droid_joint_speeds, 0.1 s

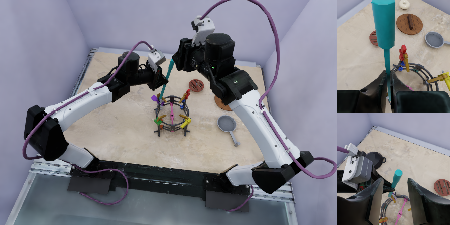R joints 37 82 96 -27 1 10, 352 -39 416, 80 56 -24, 53 -83 -17, 39. L joints -32 86 69 -2 24 4, 362 12 261, 53 -79 -31, -81 -58 7, 6. Camera -118 -37 864, 47 3 -88, 10 -99 2

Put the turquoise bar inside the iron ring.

[0.00, 0.00, 0.00, 0.00, 0.00, 0.00, 0.54, 0.01, -0.04, 0.08, 0.19, 0.09, 0.06, 1.00]
